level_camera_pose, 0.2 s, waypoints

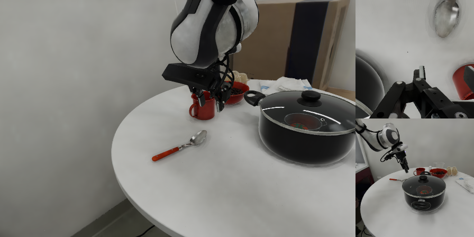R 79 306 615, 14 96 23, -77 -4 64, 54. Camera 418, -3 49 87, 100 7 0
R520577404514596523423496564054

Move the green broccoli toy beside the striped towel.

R528574406509598517418498557053
